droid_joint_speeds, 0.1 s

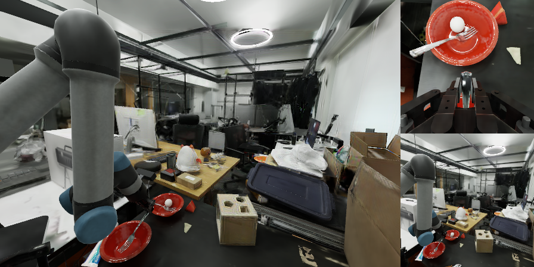R joints -179 -46 142 -210 -80 -19, 448 182 118, 41 17 -89, 38 -93 0, 15. Camera 237 -381 556, 65 73 -19, 75 -66 2

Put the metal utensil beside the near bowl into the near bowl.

[0.00, 0.19, -0.04, -0.14, 0.00, 0.00, 1.00]
